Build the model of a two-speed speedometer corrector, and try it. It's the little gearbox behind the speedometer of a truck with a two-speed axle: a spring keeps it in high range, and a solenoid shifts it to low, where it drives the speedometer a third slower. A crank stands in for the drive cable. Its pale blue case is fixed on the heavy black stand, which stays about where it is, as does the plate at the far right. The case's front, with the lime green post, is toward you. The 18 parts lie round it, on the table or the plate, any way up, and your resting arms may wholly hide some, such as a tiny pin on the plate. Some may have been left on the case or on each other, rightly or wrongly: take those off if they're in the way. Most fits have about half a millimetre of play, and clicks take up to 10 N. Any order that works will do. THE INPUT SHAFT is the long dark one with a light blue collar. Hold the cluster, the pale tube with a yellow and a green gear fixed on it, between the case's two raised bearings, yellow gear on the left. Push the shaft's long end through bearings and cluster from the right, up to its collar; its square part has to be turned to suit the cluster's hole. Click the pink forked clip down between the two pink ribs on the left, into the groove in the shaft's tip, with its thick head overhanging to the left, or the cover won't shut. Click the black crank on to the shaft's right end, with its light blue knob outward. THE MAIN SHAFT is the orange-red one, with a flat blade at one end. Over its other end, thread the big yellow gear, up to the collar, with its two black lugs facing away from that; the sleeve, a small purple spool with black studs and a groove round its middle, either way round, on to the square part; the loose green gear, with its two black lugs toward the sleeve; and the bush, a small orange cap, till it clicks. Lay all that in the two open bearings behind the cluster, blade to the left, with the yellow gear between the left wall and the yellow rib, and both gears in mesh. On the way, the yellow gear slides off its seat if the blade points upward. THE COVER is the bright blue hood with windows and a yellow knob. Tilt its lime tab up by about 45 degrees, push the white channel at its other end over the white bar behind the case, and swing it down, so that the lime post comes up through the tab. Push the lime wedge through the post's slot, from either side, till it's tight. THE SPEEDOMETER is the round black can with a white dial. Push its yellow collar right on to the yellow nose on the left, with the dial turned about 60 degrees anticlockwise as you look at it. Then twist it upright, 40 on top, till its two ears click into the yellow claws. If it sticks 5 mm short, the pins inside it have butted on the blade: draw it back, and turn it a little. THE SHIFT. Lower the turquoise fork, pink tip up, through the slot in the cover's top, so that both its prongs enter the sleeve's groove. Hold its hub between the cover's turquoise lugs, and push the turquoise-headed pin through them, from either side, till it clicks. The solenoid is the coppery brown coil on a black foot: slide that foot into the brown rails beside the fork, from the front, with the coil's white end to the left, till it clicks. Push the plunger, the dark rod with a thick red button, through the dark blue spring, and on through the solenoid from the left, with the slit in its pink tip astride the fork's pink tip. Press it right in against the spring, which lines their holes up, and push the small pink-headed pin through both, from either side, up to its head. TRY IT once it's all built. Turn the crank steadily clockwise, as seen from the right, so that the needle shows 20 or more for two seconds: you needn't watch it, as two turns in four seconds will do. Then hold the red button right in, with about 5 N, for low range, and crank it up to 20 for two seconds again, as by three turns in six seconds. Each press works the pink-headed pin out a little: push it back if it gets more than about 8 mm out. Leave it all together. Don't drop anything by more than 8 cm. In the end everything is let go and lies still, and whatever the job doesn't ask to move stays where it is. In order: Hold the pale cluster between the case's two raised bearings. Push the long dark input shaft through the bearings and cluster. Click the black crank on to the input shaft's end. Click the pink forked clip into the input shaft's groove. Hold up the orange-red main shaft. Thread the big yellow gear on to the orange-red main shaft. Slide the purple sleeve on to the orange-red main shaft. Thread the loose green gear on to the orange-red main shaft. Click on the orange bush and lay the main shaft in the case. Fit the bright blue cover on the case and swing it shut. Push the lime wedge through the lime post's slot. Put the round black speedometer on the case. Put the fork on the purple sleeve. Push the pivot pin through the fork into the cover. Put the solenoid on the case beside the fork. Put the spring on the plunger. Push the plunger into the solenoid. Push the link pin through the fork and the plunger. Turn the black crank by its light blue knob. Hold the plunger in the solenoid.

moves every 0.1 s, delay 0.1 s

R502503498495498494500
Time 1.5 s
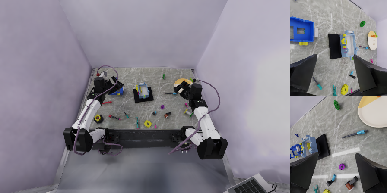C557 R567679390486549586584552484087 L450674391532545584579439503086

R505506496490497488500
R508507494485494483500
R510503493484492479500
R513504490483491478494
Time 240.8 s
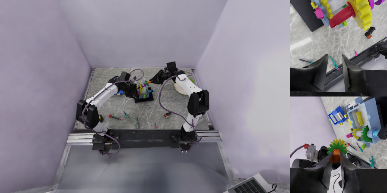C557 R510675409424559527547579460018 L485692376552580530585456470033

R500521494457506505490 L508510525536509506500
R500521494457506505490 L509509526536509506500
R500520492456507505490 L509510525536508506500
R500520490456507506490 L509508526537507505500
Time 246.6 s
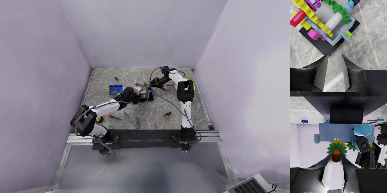C557 R510703415422561486518501402018 L488704382550558564579500438033

hold
hold
hold
hold
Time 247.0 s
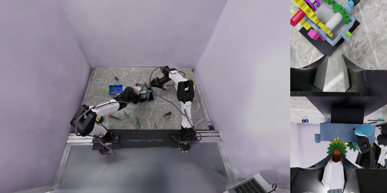C557 R510703415422561487518502402018 L488704382550558564579500438033

hold
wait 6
R500501500
R500503500501501501490
R500506500
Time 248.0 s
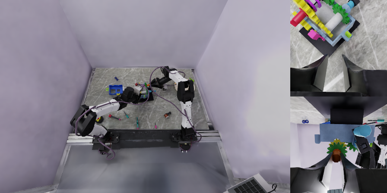C557 R510703415422561487518501402018 L488703383551558564579500438033

R500508501
R499506503
R499507503
R499509502
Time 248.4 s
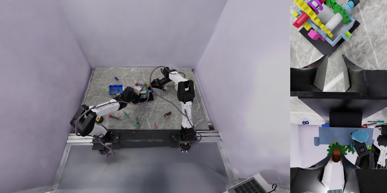C557 R510705415421561488517502401018 L488703383551558564579500438033

R499509501
R499510501
R499512501
R499512501
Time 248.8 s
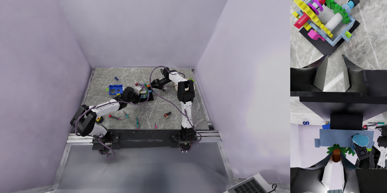C557 R510706415421561488517502401018 L488703383551558564579500438033

R499513501
R499514501
R499515501
R500514500
